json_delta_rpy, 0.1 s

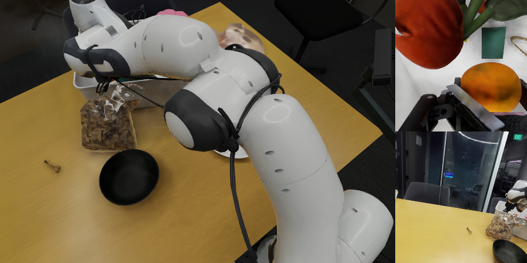R 819 25 65, 24 1 -97, -63 76 -14, 66. Camera 127 204 763, 37 -32 -87, -66 -75 0

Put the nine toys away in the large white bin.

{"arm": {"position": {"x": 1.2, "y": -0.7, "z": -6.3}, "rotation": {"roll": 0.0, "pitch": 0.2, "yaw": -0.2}, "grip": 0.30}}
